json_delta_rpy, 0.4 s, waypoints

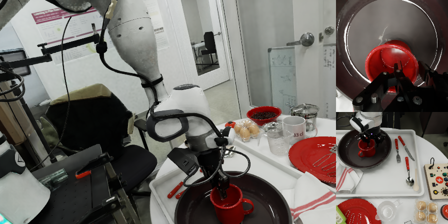R 472 -56 76, 0 -13 -99, 3 99 -13, 36. Camera 240 -475 551, 31 88 -35, 87 -41 -27

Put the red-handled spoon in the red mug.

{"arm": {"position": {"x": -0.6, "y": 8.1, "z": 38.3}, "rotation": {"roll": 0.2, "pitch": -0.1, "yaw": 0.0}, "grip": 0.40}}
